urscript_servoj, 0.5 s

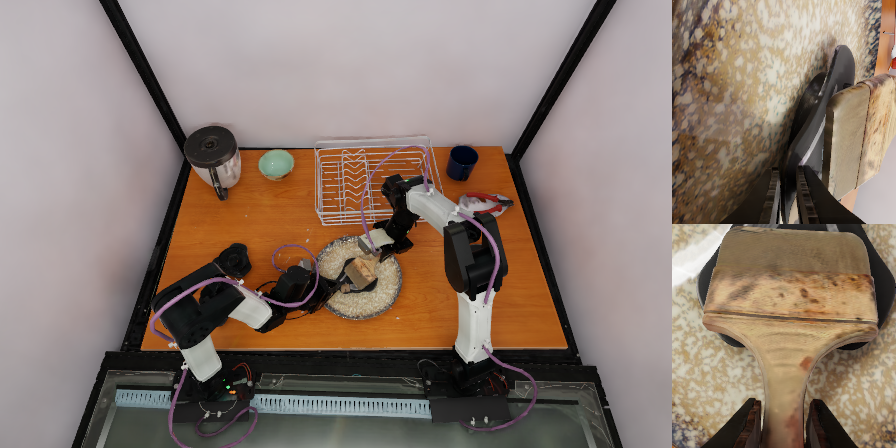R joints 18 117 89 -69 -24 -105, 314 -122 67, -25 35 -90, 84 54 -2, 18. L joints -48 101 24 45 10 -85, 245 2 24, 45 -72 -53, 29 -44 85, 7. Camera -155 -12 967, 54 1 -84, -1 -100 -2
servoj([0.3105, 2.0397, 1.5532, -1.2106, -0.4184, -1.8331]) # right
rq_move(202) # right
servoj([-0.8301, 1.7595, 0.4222, 0.7797, 0.1664, -1.4764]) # left
rq_move(235) # left

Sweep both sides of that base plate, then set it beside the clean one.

servoj([0.1627, 2.0280, 1.5496, -1.2151, -0.3918, -1.8261]) # right
rq_move(255) # right
servoj([-0.8286, 1.7684, 0.4128, 0.8204, 0.1687, -1.4759]) # left
rq_move(245) # left
